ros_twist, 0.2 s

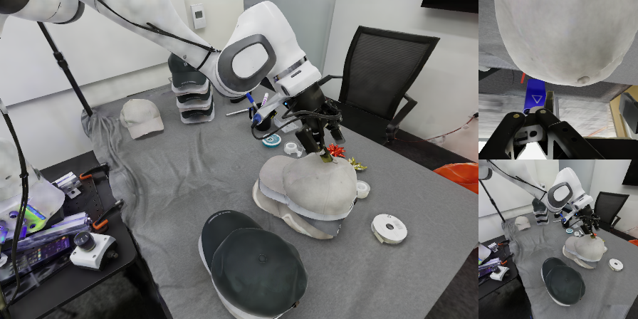R 674 -486 252, 22 -57 -79, 96 28 7, 70. Camera 265 -715 617, 40 63 -67, 81 -58 -6

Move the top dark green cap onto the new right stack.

twist: {linear: {x: -0.238, y: -0.020, z: 0.054}, angular: {x: 0.06, y: 0.11, z: -0.25}}
gripper: {position: 0.069}
